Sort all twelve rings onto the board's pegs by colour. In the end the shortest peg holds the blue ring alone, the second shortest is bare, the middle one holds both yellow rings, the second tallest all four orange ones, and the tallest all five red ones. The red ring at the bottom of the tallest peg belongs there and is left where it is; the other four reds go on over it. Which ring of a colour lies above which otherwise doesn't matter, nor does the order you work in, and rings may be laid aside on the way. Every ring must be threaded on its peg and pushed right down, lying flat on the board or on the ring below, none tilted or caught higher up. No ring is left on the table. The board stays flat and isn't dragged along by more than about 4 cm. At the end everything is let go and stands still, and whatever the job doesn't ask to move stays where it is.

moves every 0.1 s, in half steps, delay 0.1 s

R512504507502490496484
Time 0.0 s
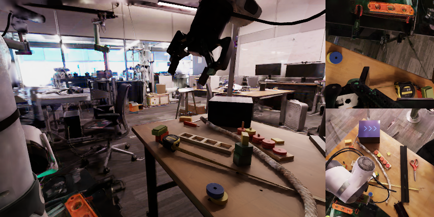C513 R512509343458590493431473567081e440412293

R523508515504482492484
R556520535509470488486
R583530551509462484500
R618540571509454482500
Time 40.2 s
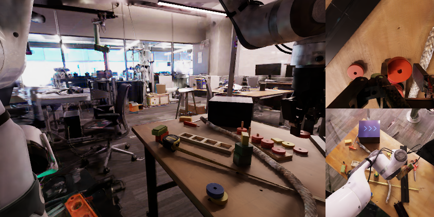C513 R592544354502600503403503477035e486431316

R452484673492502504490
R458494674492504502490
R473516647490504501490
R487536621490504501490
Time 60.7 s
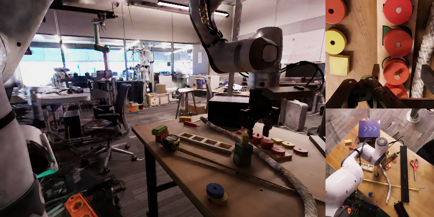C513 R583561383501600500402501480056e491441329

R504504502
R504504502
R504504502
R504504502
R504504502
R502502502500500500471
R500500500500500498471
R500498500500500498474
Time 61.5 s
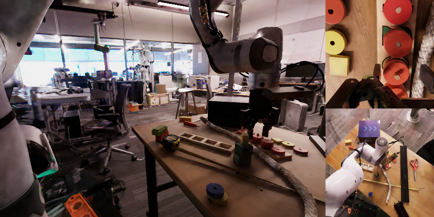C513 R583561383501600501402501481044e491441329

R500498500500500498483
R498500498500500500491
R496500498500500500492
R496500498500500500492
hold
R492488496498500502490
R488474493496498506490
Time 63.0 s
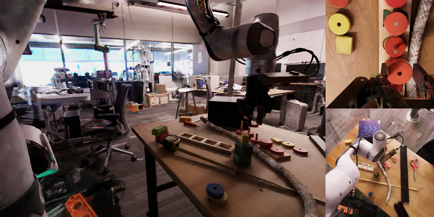C513 R581551390500600502402501480035e488438329

R503512512
R510514501
R514510499
R514504501
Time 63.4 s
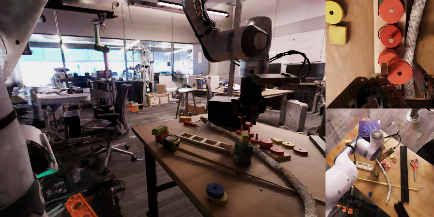C513 R579552393500600501402500480035e487438330

R516500501
R516498501
R516498501
R514500501
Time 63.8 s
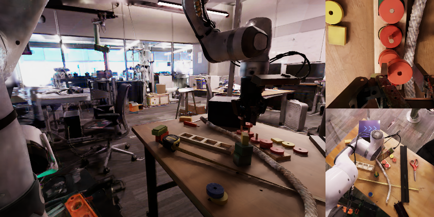C513 R579552393500600501402500480035e488439330

R510502499
R506502498
hold
R498498498
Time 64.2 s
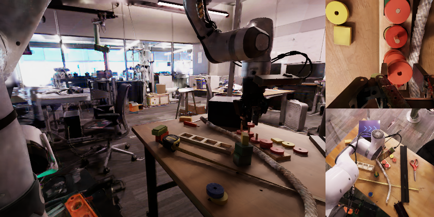C513 R581553393501600501402501481035e489440331

R494498498
R494496498
R496498498
R496498498
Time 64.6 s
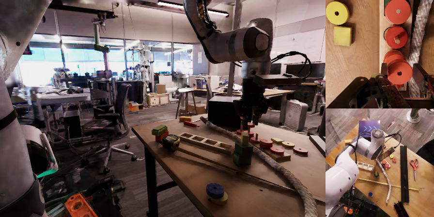C513 R581553393500600500402500480035e489440331

R498498498
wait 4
R498500500
R498502500
R498504500
R498506502
R498508502
R500510502
R502510502
R502512502
R504516502
R504516502
R504514502
R504512504
R506510504
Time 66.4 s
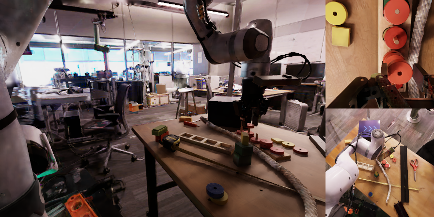C513 R581553393500600500402500480035e489440331

R506510504
R506510504
R506508504
R506508504
R504508504
R504508502
R502508502
R502508502
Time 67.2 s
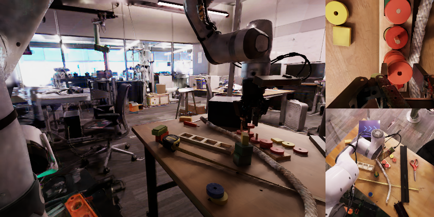C513 R581554393500600500402500480035e489441332

R502508502
R500508500
hold
R502486502
R500480502
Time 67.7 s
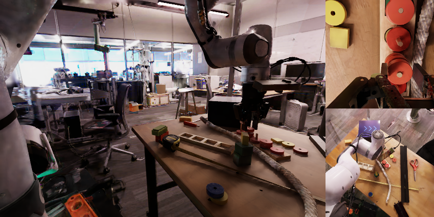C513 R581557393500600500402500480035e490442332

R498482500
R494488498
R492490496
R490494493
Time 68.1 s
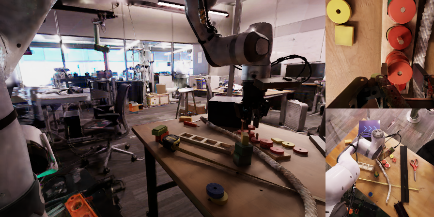C513 R582555394501600501402501480035e490442332

R490496493
R490498493
R490500493
R492502496
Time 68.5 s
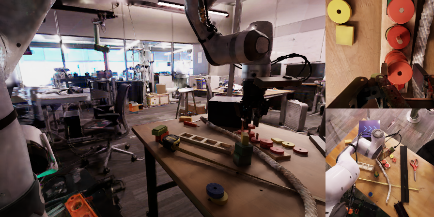C513 R582554394501600500402501480035e490441332

R494502496
R496502498
hold
hold
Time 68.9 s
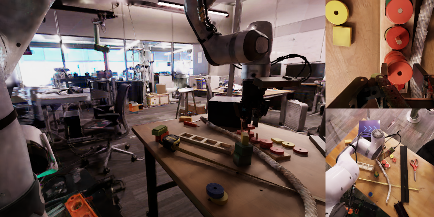C513 R581555393500600500402500480035e489441332

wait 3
R506502502
R510504507502500496490
R514512507
R516518507
R520524507
R522530507
R520530505500500498490
R516528503
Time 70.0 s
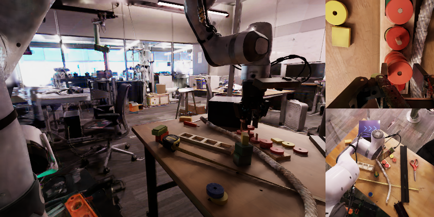C513 R581556393500600500402500480035e490441332

R516522503500500498521
R518516505500500498521
R514502497500500500530
R509492486498500502521
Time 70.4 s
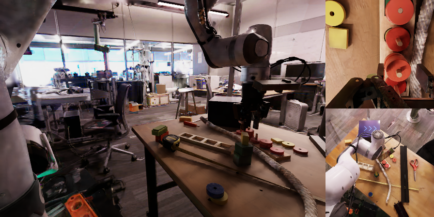C513 R581557393500600500402500480048e490442332

R520492461500500498512
R530492436504500494500
R528518440504498492500
R519542455504496494500
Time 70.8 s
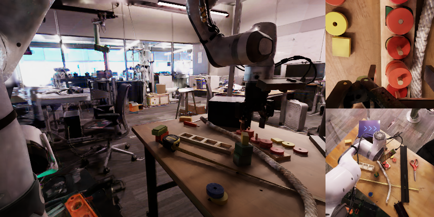C513 R583556388500600500402500482065e490441331

R503552476502496498491
R494552492500496500491
R500538502500496500494
R508526506
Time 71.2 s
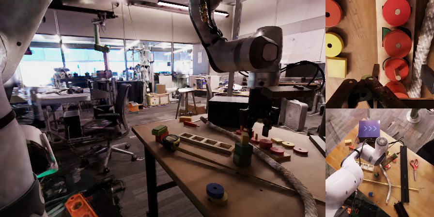C513 R582561382499600499402499482056e491440329

R513518511
R515514511502496496500
R517514511502496496500
R516512509
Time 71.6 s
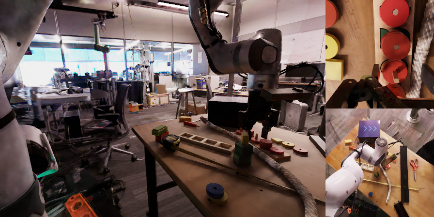C513 R582563382499600499402499482056e491441329

R512510507
R512506505
R510500505
R508498502
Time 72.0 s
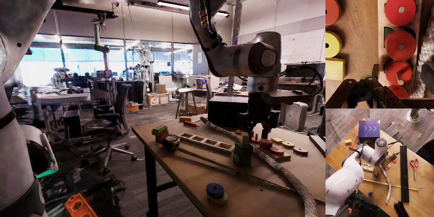C513 R583565383501600500402500480056e492442329

R504498500
hold
hold
hold
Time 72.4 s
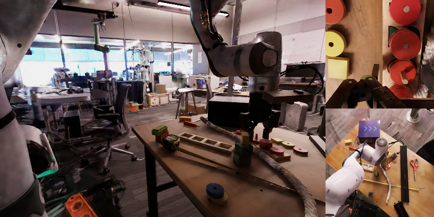C513 R584564383501600500402501480056e492442330

hold
R496500500
R496498500
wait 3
R498498500500500500470
R502498502500500498470
R502498502500500498473
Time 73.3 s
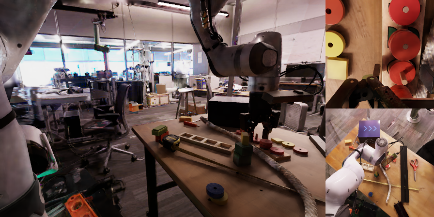C513 R584564383501600500402501480049e492442330

R502498502500500498483
R502498500500500498491
R502500500500500498492
R502500500500500498492
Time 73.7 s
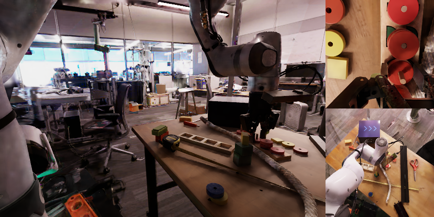C513 R583564383501600500402501480035e492442330

hold
R498488498500500502490
R494476496500500504490
R494458496
R492442496
R492428496
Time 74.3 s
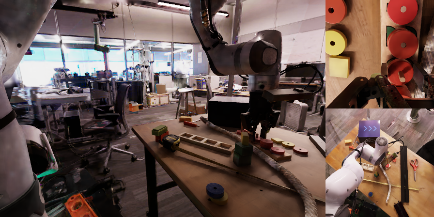C513 R584562384501600499402501480035e491442330

R490424495
R487424511
R485426525
R474446567500500502490
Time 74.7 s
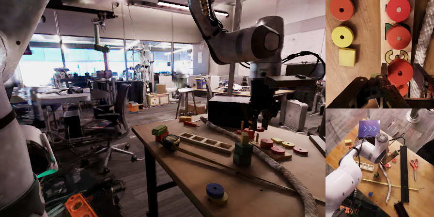C513 R584553384501600500402501480035e489439329

R464466602
R462490606
R468508596
R485520557
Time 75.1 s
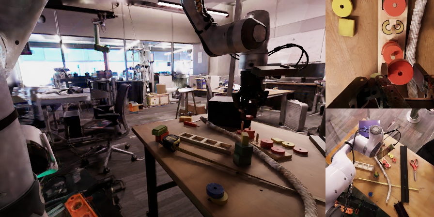C513 R579546397501600500402501479035e487438332

R500526526
R508524504
R510520499
R508512498
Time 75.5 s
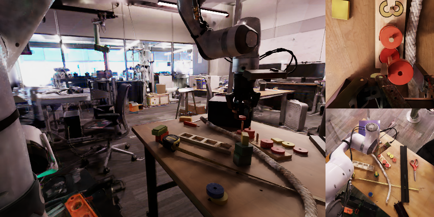C513 R577549403501600500402501478035e487441335

R508508498
R506504498
R506504498
R506504498
R506504498
R504504498
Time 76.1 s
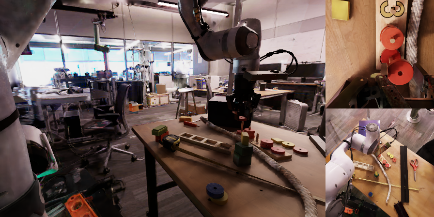C513 R578550403501600500402501479035e488441335

R502504498
hold
hold
hold
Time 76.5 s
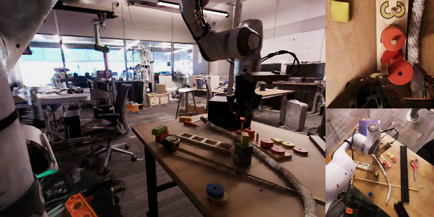C513 R578550403500600500402500480035e488442335

hold
hold
hold
hold
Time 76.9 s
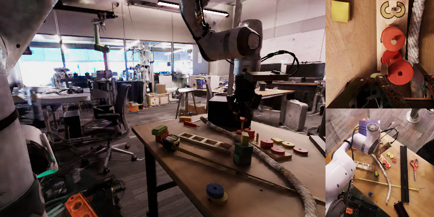C513 R578550403500600500402500480035e489442335

hold
R502500502
R506502504
R506504504
R504506504
R504508502
R504508502
R504508504
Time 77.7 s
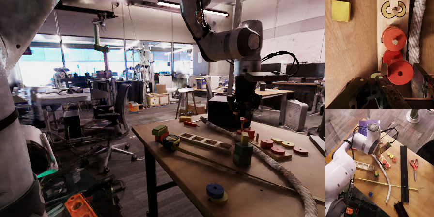C513 R579551403500600499402500480035e489443335

R506506504
R506508504
R506510504
R506510504
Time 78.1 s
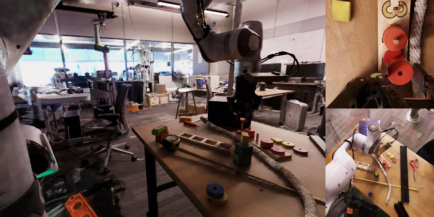C513 R579551403500600499402500480035e489443335

R504510504
R504510502
R502510502
R502510502
R502508502
R502508502
R502508502
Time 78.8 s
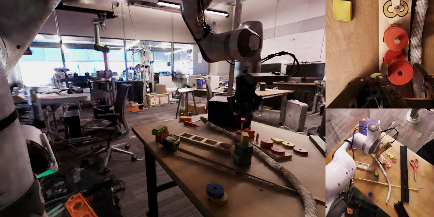C513 R579552403500600499402500480035e489444336

R502506502
R504498502
R504490502
R504490502
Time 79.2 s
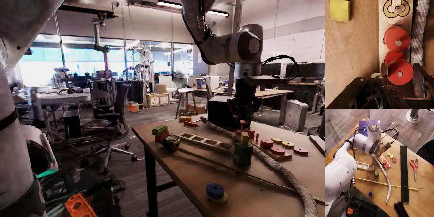C513 R579554403499600499402499480035e490445336

R502492502
R498494500
R498496498
R498496498
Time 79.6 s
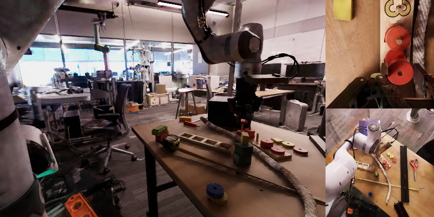C513 R580553404500600499402500480035e490445336

R496496498
R496498498
R502500500502498498490
R506502504502498496490
R504510502
R500518498
R496530496
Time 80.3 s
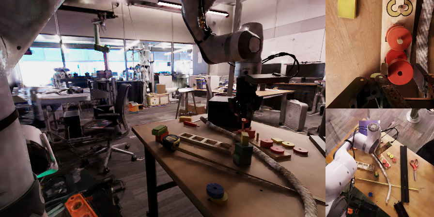C513 R581553405502600501402502480035e490445336

R494538494
R494544492
R496548492
R496546492
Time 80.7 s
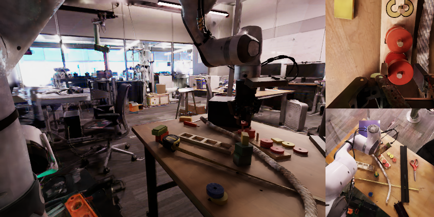C513 R581556404502600501402502480035e490445336

R498542492
R497532490
R495524490498498504490
R495516490498498504521
